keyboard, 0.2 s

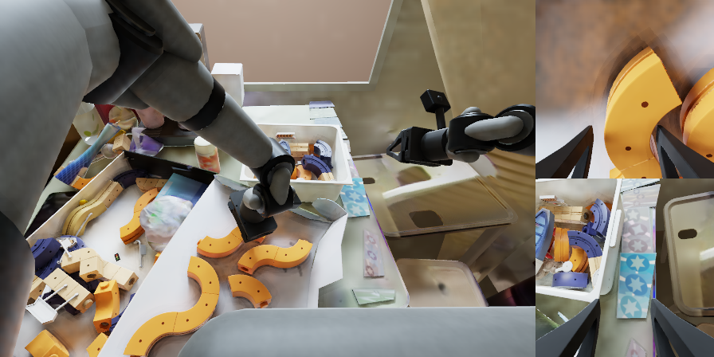R 298 384 462, -25 71 66, 96 24 10, 41. L -49 511 339, -25 96 14, 44 24 -87, 49. Base. Camera 608, 0 71 70, 100 -1 0

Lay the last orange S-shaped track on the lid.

L> d2 w1 z2
